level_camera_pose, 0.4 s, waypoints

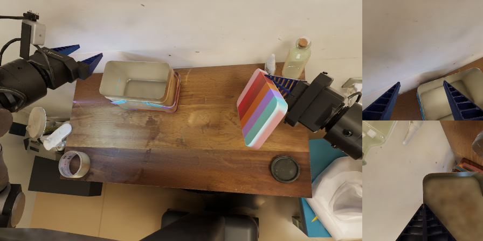R 66 529 230, -68 15 72, -54 57 -62, 2. L -367 470 328, 36 57 74, 90 1 -44, 77. Camera 705, -24 94 26, 97 25 0
R516632307432515572446557438002 L408617332536557574590501456077

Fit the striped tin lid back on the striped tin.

R515629307433513573437544435000 L432626324552539576580510441062
